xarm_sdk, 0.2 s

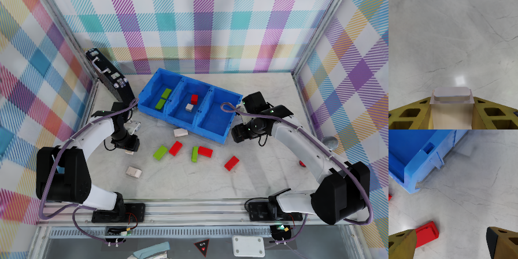R 277 -198 141, 31 10 -95, 34 -94 1, 64. L 258 283 64, 5 -1 -100, -25 -97 0, 31. Camera -109 -2 852, 50 1 -87, -1 -100 -1
right.set_servo_cartesian([276.6, -197.6, 141.4, 179.7, -18.9, 19.8])
right.set_gripper_position(570)
left.set_servo_cartesian([257.8, 283.4, 64.3, 180.0, -2.8, -14.4])
left.set_gripper_position(274)

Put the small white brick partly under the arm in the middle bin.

right.set_servo_cartesian([276.6, -197.7, 141.4, 179.7, -18.9, 19.8])
right.set_gripper_position(568)
left.set_servo_cartesian([274.8, 253.2, 73.9, 179.4, -2.4, -14.2])
left.set_gripper_position(216)
